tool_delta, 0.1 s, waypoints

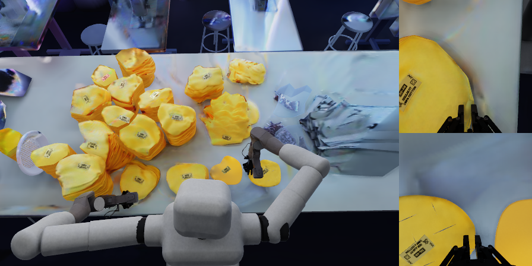R 270 1296 457, -2 94 -34, -100 -1 3, 9. L -357 1284 311, 45 85 26, 14 22 -97, 11. Camera 1309, -1 88 48, 100 1 0

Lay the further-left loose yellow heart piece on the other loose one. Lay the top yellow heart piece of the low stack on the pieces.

R517510453497500511491 L532480464504497491489
